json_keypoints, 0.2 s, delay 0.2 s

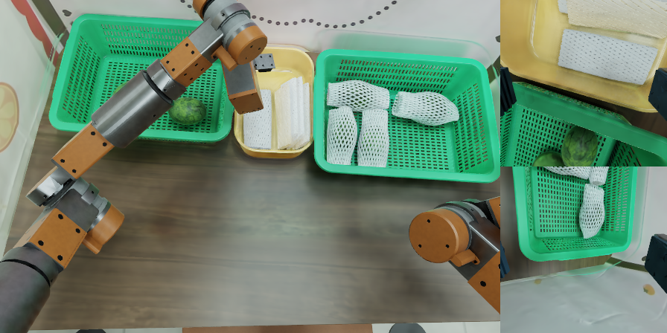R 432 -337 270, 47 22 -85, 88 -5 47, 88. L 599 87 140, 19 -17 -97, -97 -18 -16, 88. Camera 186 106 823, 34 -3 -94, -2 -100 2
{"right": {"points": [374.8, -363.4, 372.2, 384.2, -334.2, 244.2, 479.1, -340.0, 295.4]}, "left": {"points": [576.0, 108.1, 256.2, 546.6, 77.4, 131.7, 651.3, 97.3, 148.9]}}

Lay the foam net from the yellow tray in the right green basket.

{"right": {"points": [374.8, -363.6, 372.1, 384.2, -334.4, 244.2, 479.1, -340.2, 295.4]}, "left": {"points": [588.3, 71.4, 257.6, 553.0, 65.4, 130.9, 659.7, 62.4, 147.4]}}
